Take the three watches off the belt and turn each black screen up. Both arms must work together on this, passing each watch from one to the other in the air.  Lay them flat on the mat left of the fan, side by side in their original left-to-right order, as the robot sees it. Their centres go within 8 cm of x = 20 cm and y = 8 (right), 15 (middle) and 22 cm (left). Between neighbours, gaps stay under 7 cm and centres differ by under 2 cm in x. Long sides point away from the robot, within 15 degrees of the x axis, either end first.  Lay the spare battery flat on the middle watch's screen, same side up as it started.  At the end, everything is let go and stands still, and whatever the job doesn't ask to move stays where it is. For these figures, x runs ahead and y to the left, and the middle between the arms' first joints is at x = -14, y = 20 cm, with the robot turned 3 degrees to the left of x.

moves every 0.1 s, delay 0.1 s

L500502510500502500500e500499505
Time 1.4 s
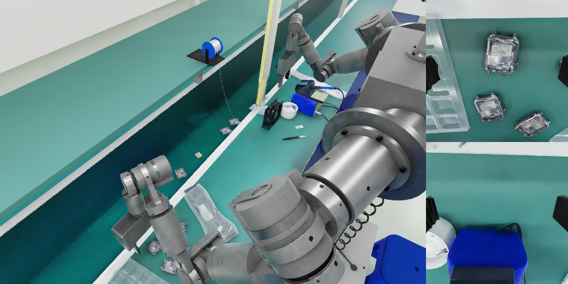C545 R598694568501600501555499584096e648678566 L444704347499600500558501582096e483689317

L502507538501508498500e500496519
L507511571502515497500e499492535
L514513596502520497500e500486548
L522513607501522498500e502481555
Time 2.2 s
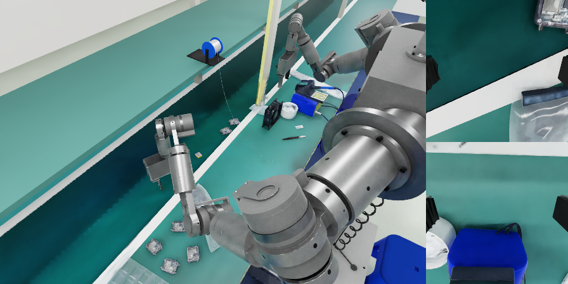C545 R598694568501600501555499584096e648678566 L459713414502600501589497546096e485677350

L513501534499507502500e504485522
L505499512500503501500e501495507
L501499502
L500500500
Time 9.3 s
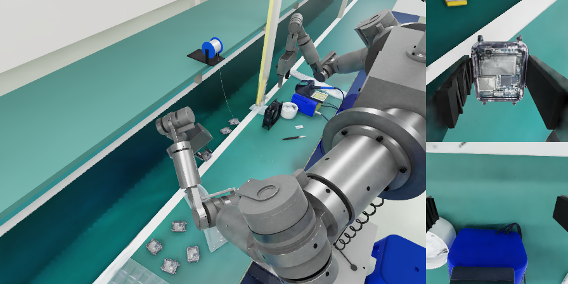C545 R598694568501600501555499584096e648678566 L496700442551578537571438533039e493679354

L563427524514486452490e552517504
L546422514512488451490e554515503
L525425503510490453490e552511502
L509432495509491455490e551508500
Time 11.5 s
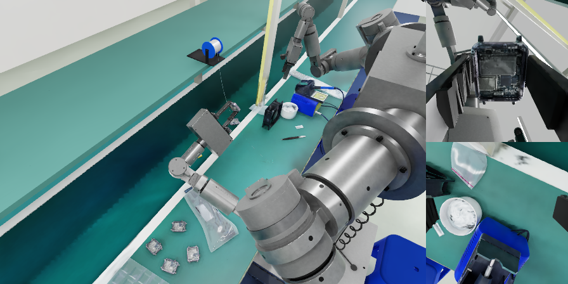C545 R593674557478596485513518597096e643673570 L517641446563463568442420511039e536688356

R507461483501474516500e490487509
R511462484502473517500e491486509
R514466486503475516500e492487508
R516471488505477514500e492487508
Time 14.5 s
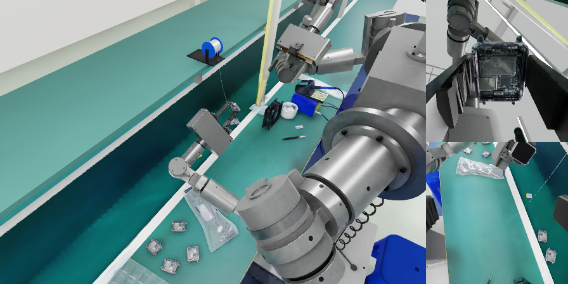C545 R559620459443568454434495575096e579643507 L517641446563463568442420511039e536688356

hold
hold
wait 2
R497500495497500499500e502505497
R488498484490498498500e509519489
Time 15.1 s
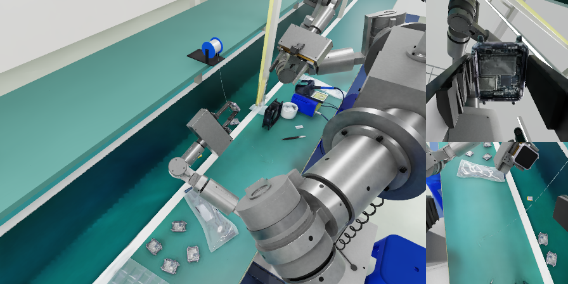C545 R559619457443568454434496575096e580644504 L517641446563463568442420511039e536688356

R477498475482497498500e518534479
R465502474477499497500e528545471
R455511481475502495500e536549466
R448522491476506495500e542546464
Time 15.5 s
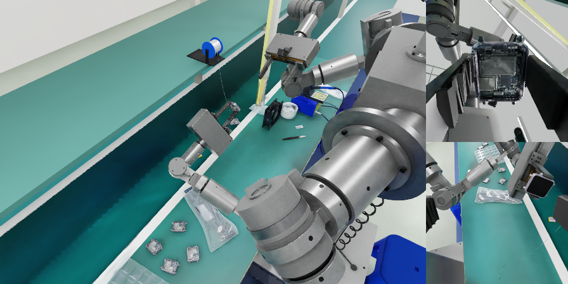C545 R546618448445552435433519572096e589658495 L517641446563463568442420511039e536688356

R446538500479510494500e546542463
R453549506485511494500e544534467
R465548508490510495500e536524475
R483532505495506496500e521513485
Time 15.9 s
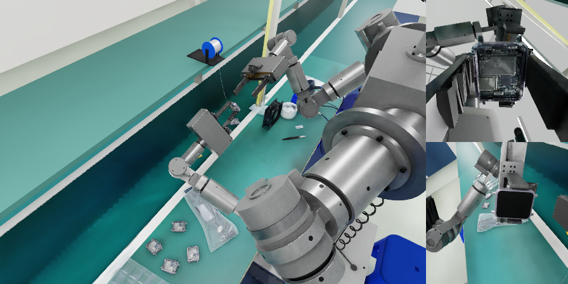C545 R524634449437537431446543573096e605674481 L517641446563463568442420511039e536688356

R495513501498502498500e508504494
R499502500
hold
hold
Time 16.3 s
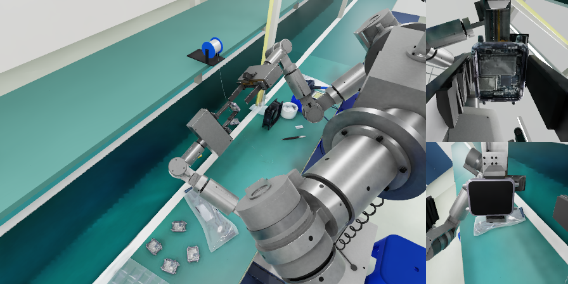C545 R521640450436537433450547573096e610676477 L517641446563463568442420511039e536688356

hold
R495503493501499500500e499498498
R485508480502498499500e498496493
R485508477e498495492
R494504488e500498496
R499501497
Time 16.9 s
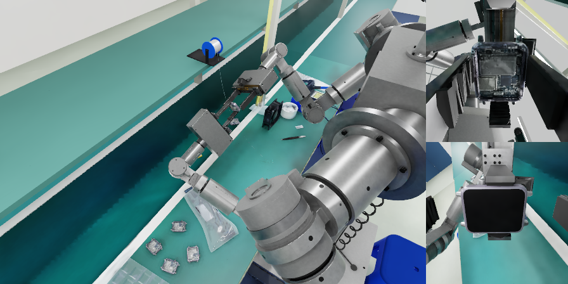C545 R516642443437538432449546573096e610675475 L517641446563463568442420511039e536688356

hold
hold
hold
R500500500500500499460
R500500500500500499460
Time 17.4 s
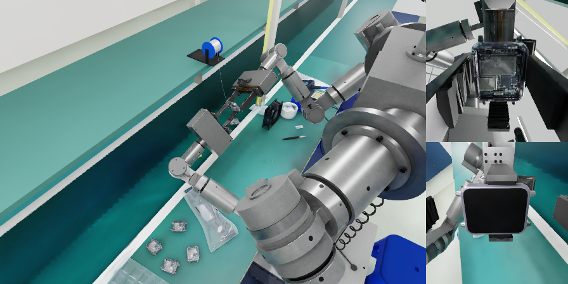C545 R516643443438539432449546573084e610675475 L517641446563463568442420511039e536688356

R500500500500500500460
R500500500500500500460
R500500500500500500460
R500500500500500500460
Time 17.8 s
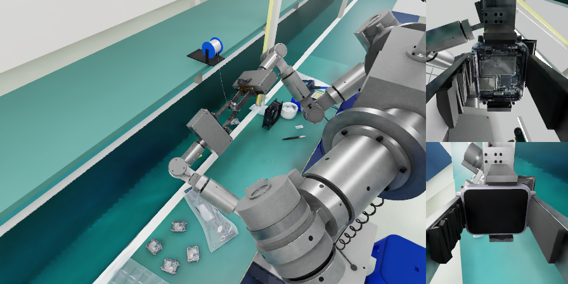C545 R516643443438539432449546573047e610675475 L517641446563463568442420511039e536688356

R500500500500500500460
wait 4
L500500500500500500528
L500500500500500500528
L500500500500500500518
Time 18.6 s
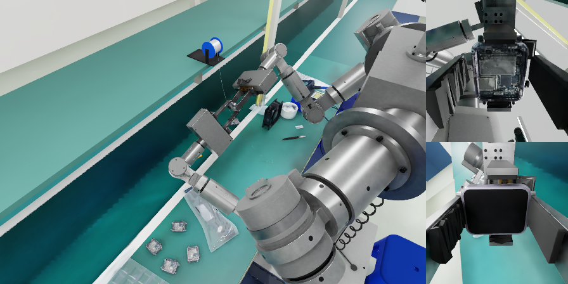C545 R516643443438539432449546573047e610675475 L517641446563463568442420511057e536688356

hold
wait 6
L485510485e489506492
L458526456e470515476
L453527450e467515473
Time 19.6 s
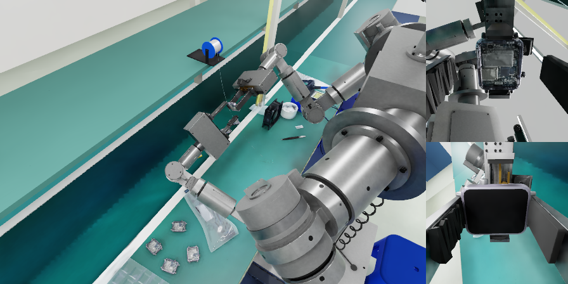C545 R516643443438539432449546573047e610675475 L512645440563463568441420511066e533689353

L476512476e484507487
L495502496
hold
hold
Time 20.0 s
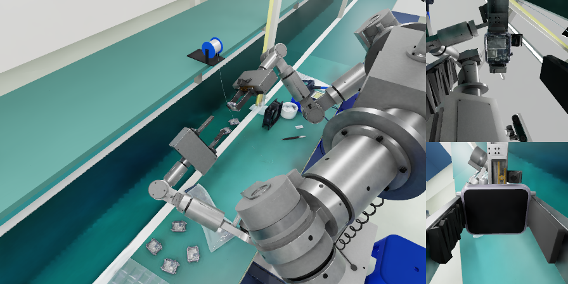C545 R516643443438539432449546573047e610675475 L503650431563463568442420511066e526692348

hold
R501504494502498499490e498499501
R503513478507493498490e495497503
R507526461513487496490e490495505
R512541451519483493490e486492508
R517556453524481492490e484491510
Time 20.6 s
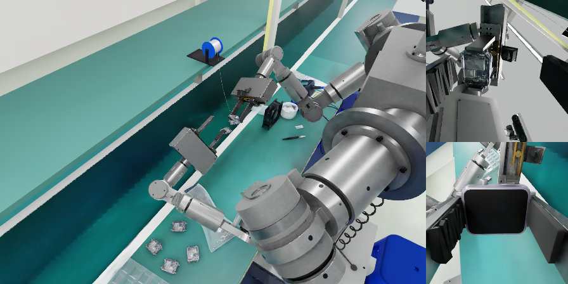C545 R518652430450552431441539571047e607674477 L503650431563463568441420511066e526692348

R520572464529480490490e482489512
R521579484532482489490e480487513
R520584506535485488490e480486514
R516579527534489488490e481486514
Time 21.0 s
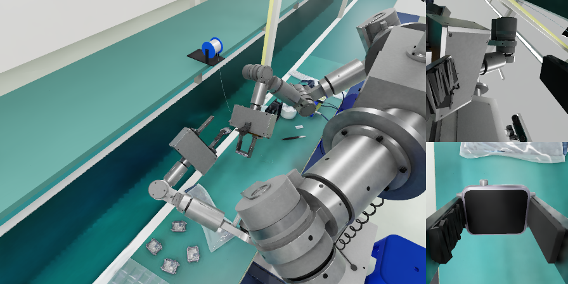C545 R527684419480585452427519565047e599669482 L503650431563463568441420511066e526692348

R511568542532492489490e483487514
R506551548527495492490e486488512
R503535544521497494490e490491510
R501519528512499496490e494494506
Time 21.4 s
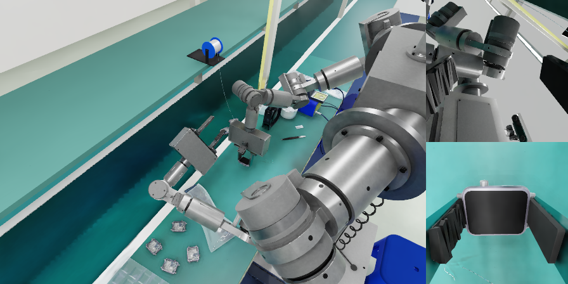C545 R532711436498600493422503562047e593664487 L503650431563463568441420511066e526692348

R500506510504500499490e498498502
R500501502
hold
hold
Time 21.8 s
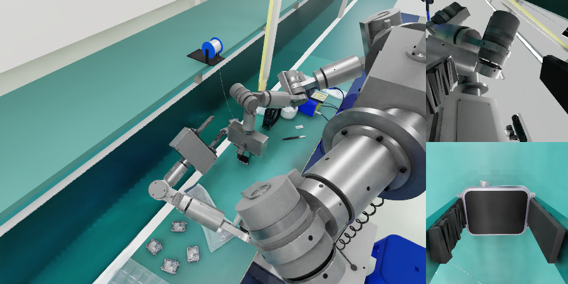C545 R532714441500600500421500562047e592663488 L503650431563463568441420511066e526692348

hold
R500505500e501501500
R500515499e503504499
R500516499e504505499
R500508500e502502499
hold
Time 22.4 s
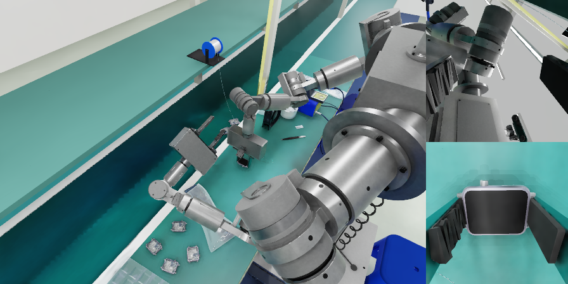C545 R532719440500600500421500562047e593664488 L503650431563463568441420511066e526692348

hold
hold
hold
R500500500500500500517
R500500500500500500517
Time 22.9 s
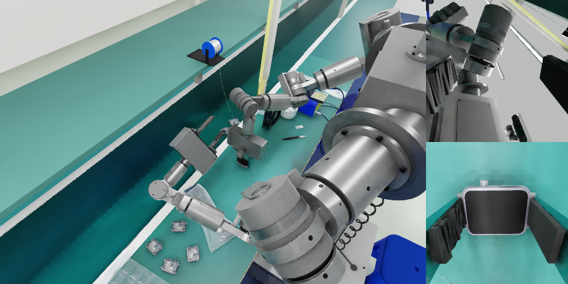C545 R532719440500600500421500562051e593664488 L503650431563463568441420511066e526692348

R500500500500500500510
hold
hold
hold
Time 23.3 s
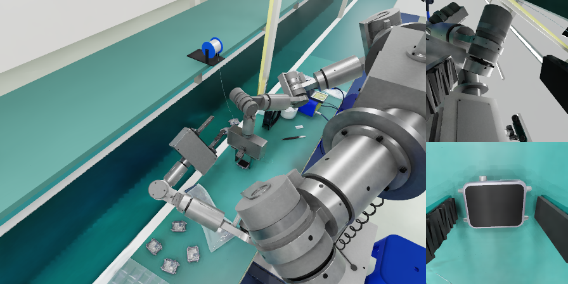C545 R532719440500600500421500562065e592664488 L503650431563463568441420511066e526692348

R500494500
R500488500
R500486500
R500486500
R499486499
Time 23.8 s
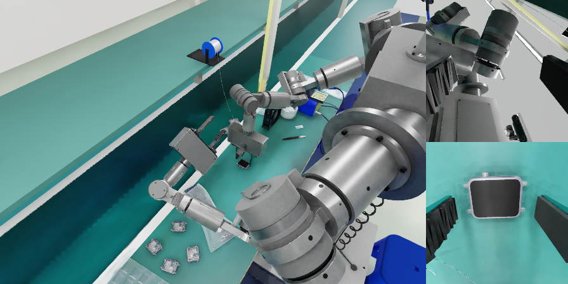C545 R532714441500600500421500562065e591663488 L503650431563463568441420511066e526692348

R499486499
R500488500
R500494500
hold
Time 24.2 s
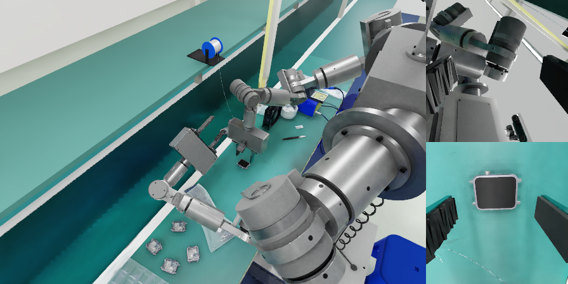C545 R532709440500600500421500562065e590661489 L503650431563463568441420511066e526692348

hold
hold
R483503531500506500500e497499516
R453510604500520500500e492499550
R443512657500529500500e493497574
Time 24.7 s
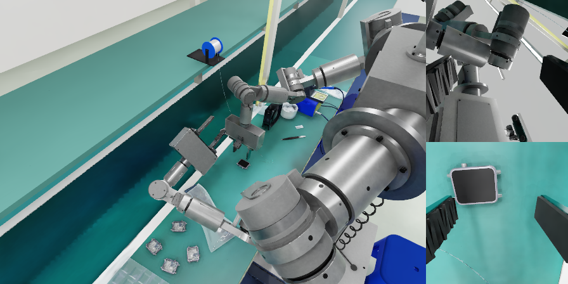C545 R526710453500600500427500568065e589660493 L503650431563463568441420511066e526692348

R471506598500518499500e497496545
R489502557500510500500e500497526
R493501535500506500500e500499516
R498500511
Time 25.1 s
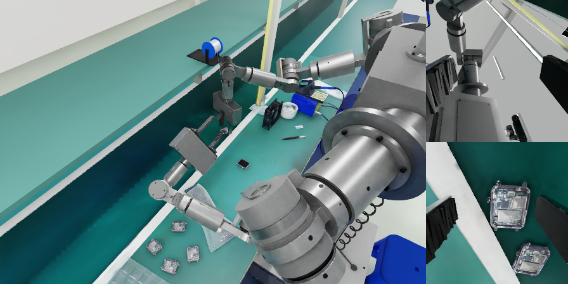C545 R514713493500600500447500585064e588660512 L503650431563463568441420511066e526692348

hold
hold
hold
R502507502500501500500e504505502
R505520507500504500500e509513504
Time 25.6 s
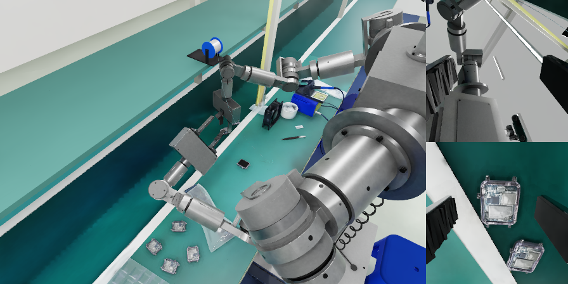C545 R514713494500600500447500585064e588660513 L503650431563463568441420511066e526692348

R507523508500505500500e511514504
R504511503e506507502
R501503500
hold
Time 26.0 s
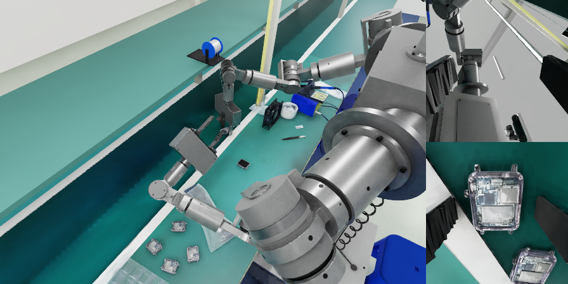C545 R515720496500600500451500587064e591663514 L503650431563463568441420511066e526692348

hold
hold
R500500500500500500460
R500500500500500500460
R500500500500500500460
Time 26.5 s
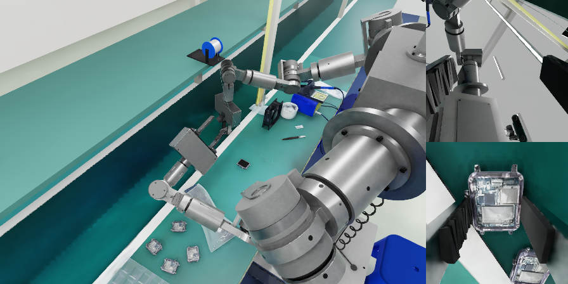C545 R515720496500600500451500587039e591663514 L503650431563463568441420511066e526692348

R500500500500500500462
R500500500500500500462
R500500500500500500462
R500494500
R500488500
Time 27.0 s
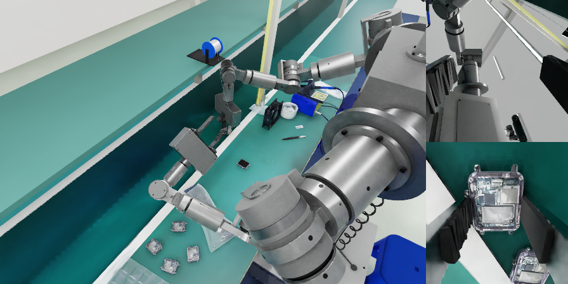C545 R516719496500600500451500587039e591663514 L503650431563463568441420511066e526692348

R499486500
R499486500
R500486500
R500492501
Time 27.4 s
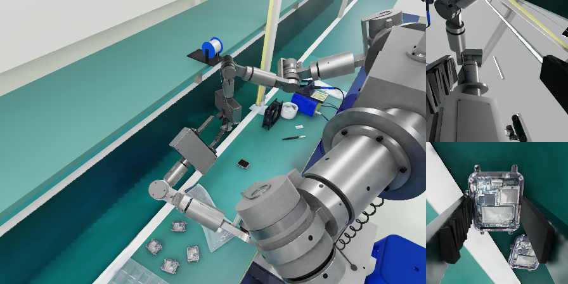C545 R516714496500600500451500587039e589661515 L503650431563463568441420511066e526692348

R499498501e500501495
Re501501495
hold
hold
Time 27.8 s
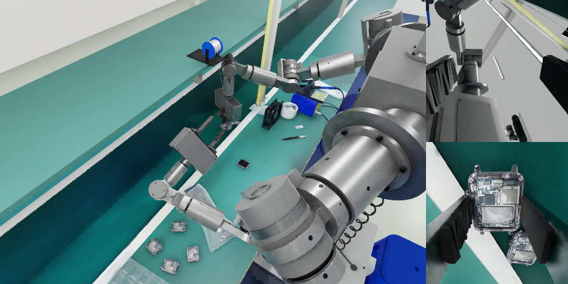C545 R515712496500600500451500587039e589661514 L503650431563463568441420511066e526692348

hold
hold
hold
R500499489497498501490e502502497
R499496461489492504490e506508488
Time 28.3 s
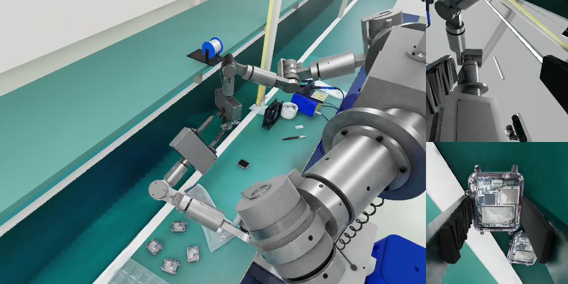C545 R515712495500600499451501587039e590662513 L503650431563463568441420511066e526692348

R500489429479486508490e511515476
R503477405470482512490e517520465
R506460396465481516490e522522458
R508444402461483520490e527522454
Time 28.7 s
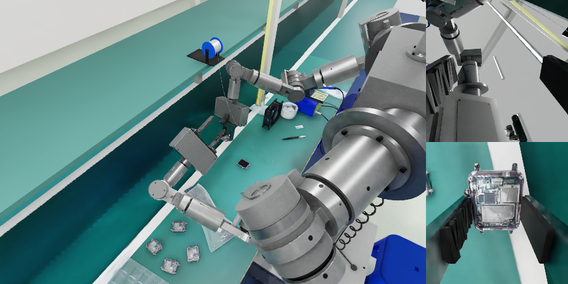C545 R515703463489592463431520570039e595668502 L503650431563463568441420511066e526692348

R508431420460488523490e532521451
R507426447461495524490e534518452
R505428476464501524490e534514455
R505442498471506520490e532510460
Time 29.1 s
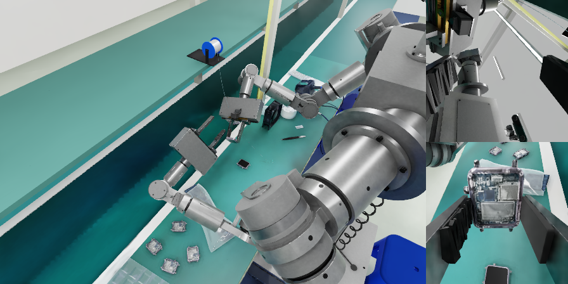C545 R517673434470548417413523545039e608676482 L503650431563463568441420511066e526692348

R503455513477509517490e528506467
R502471518483509512490e522503475
R502487513491506506490e513501486
R501496505497502502490e505501495
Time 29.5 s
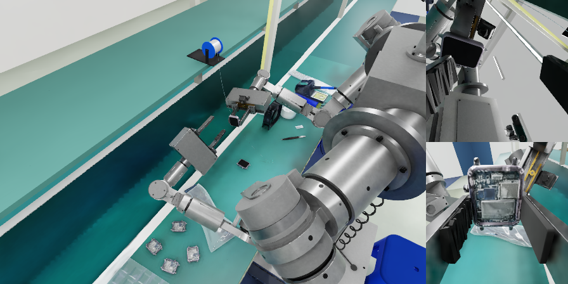C545 R518656438453512413414517548039e618678470 L503650431563463568441420511066e526692348

hold
hold
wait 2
L503504502499498503500e504502497
L512512507497492510500e514505489
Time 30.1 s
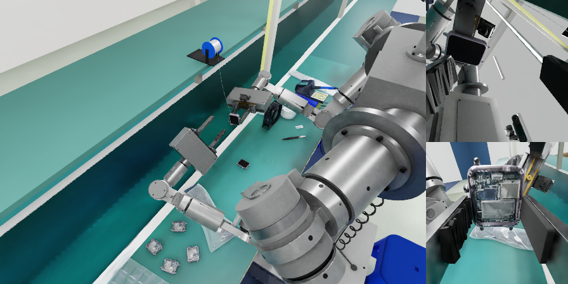C545 R518655439452510413414517549039e619678469 L503650431563464569442419511066e527693347

L522517510496487517500e526508481
L527515508497484522500e533508476
L525508504500484523500e533507475
L520500500502487521500e529504478
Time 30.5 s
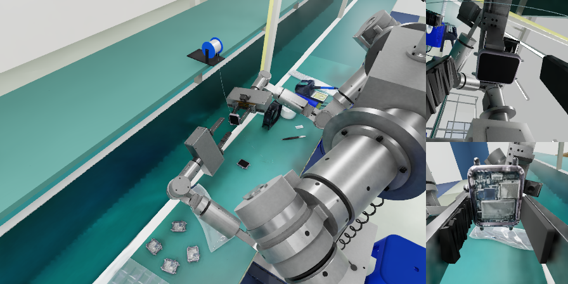C545 R518655439452510413414517549039e619678469 L512656435554483583465406504066e537695340

L513497498501492513500e518502487
L506498498501497504500e508501494
hold
hold
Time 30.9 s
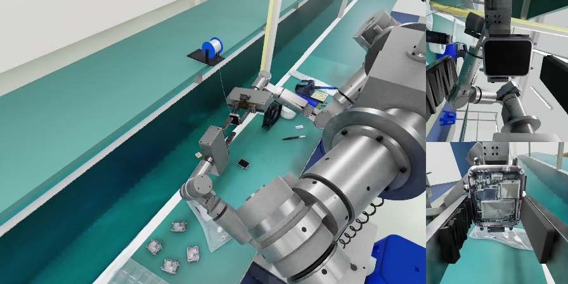C545 R518655439452510413414517549039e619678469 L516655434547490587480402499066e544696334

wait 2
L503497508e500498506
L510491521499501500500e501494515
L512490522e501493517
L506494510e500497508
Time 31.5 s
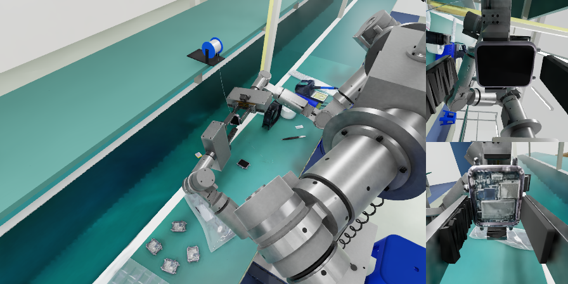C545 R518655439452510413414517549039e619678469 L519653440548490587480402500066e544695337

L501498502
hold
hold
hold
L500500500499500500460
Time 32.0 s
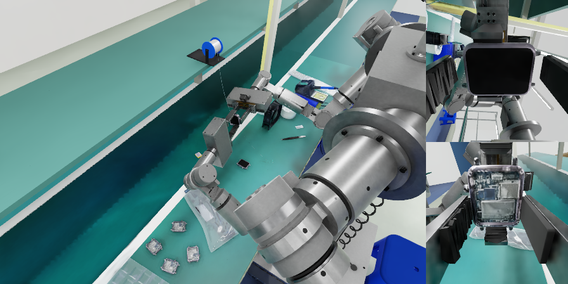C545 R518655439452510413414517549039e619678469 L520652441548490587480402500066e545694339

L500500500499500500460
L500500500500500500460
L500500500500500500460
L500500500500500500460
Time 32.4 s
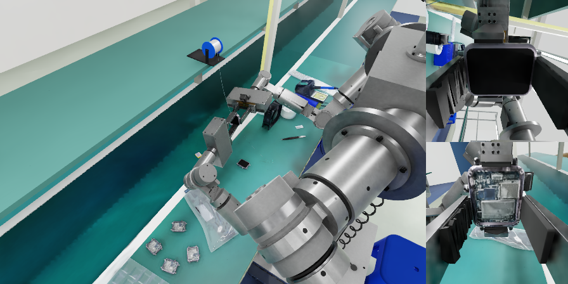C545 R518655439452510413414517549039e619678469 L520652441548491587480402501047e545694339

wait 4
R500500500500500500527
R500500500500500500527
R500500500500500500517
hold
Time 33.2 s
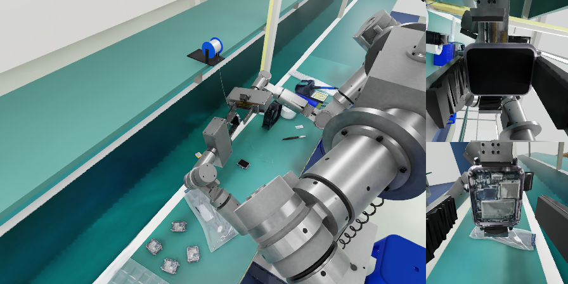C545 R518655439452510413414517549065e619679469 L520652441548491587480402501047e545694339

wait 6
R507498514e501503506
R521495539e500508519
R523496543e500509521
R510499522e500505511
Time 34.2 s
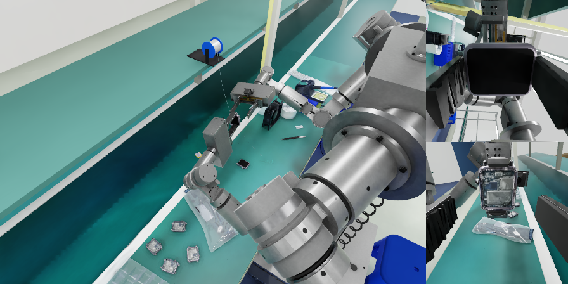C545 R524653449453510413414517549065e619680473 L520652441548491587480402501047e545694339

R501500505
hold
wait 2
R499504499501500499500e499500501
R497514497505499495500e496500505
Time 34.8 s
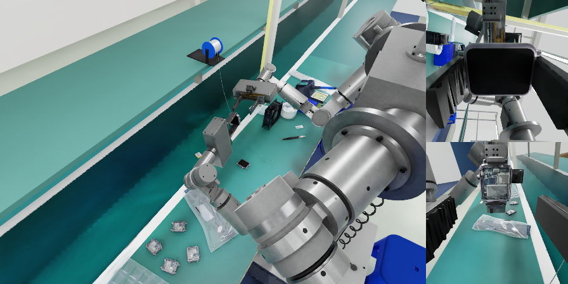C545 R526654452452511413415517549065e619681475 L520652441548491587480402501047e545694339

R494526496509498489500e491499511
R492538498514498484500e487497516
R491548504518499481500e484496520
R491557514522501479500e482495524
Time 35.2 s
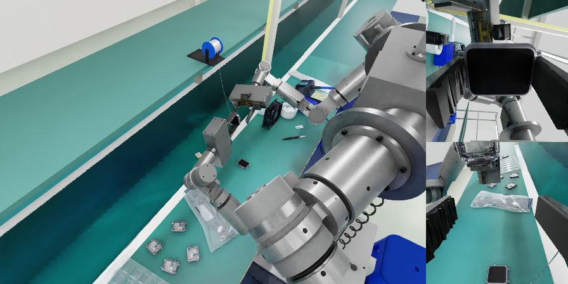C545 R523668451459534416418526551065e615680480 L520652441548491587480402501047e545694339

R493560526524503477500e482494525
R496559539526507476500e481492527
R498557553528510476500e481491529
R500549563529512478500e482490528
